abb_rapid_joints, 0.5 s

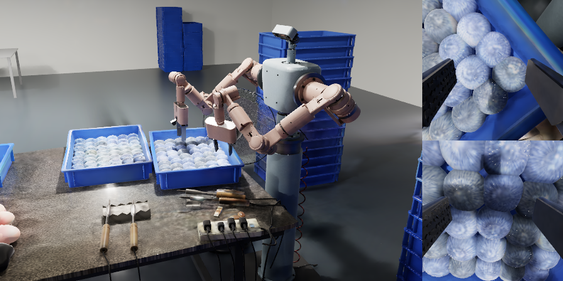R joints -53 65 90 -103 32 138 10, 428 -415 127, 1 1 -100, -1 -100 -1, 82. L joints -133 -113 150 -85 -50 105 54, 312 -58 153, -23 -34 -91, -67 73 -10, 68. Camera 986 1615 864, -32 -88 -34, -94 34 0
T_ROB_R: MoveAbsJ [-53.0,64.9,89.6,-103.0,31.5,137.6,9.7], vmax, fine, tool0;
T_ROB_R: g_MoveTo 82.0;
T_ROB_L: MoveAbsJ [-133.0,-113.3,149.8,-85.1,-49.9,104.8,54.0], vmax, fine, tool0;
T_ROB_L: g_MoveTo 68.4;

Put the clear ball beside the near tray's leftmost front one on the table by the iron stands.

T_ROB_L: MoveAbsJ [-131.7,-112.8,152.8,-83.8,-49.4,101.4,54.5], vmax, fine, tool0;
T_ROB_L: g_MoveTo 67.5;
